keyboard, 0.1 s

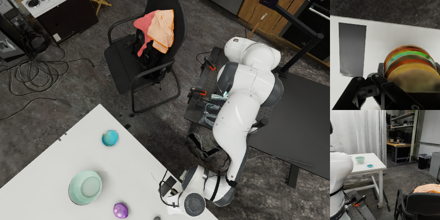R 86 1010 -101, -3 100 -6, 82 -1 -58, 72. Camera 1062, 0 94 35, 100 0 0

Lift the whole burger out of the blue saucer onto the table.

> d4 f4 s3 x40
